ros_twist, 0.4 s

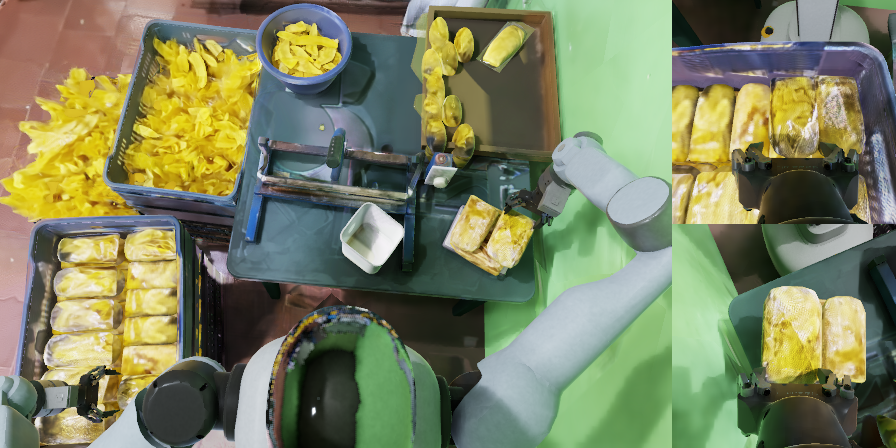R 445 -441 119, -11 6 -99, 44 90 0, 73. L -32 544 -9, 5 -35 -94, -99 -13 0, 84. Camera 47 9 1297, 29 1 -96, 6 -100 1

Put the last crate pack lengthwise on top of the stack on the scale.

right_twist: {linear: {x: 0.000, y: 0.001, z: -0.024}, angular: {x: 0.00, y: 0.00, z: 0.00}}
right_gripper: {position: 0.033}
left_twist: {linear: {x: -0.008, y: -0.008, z: -0.030}, angular: {x: 0.00, y: 0.00, z: 0.01}}
left_gripper: {position: 0.084}
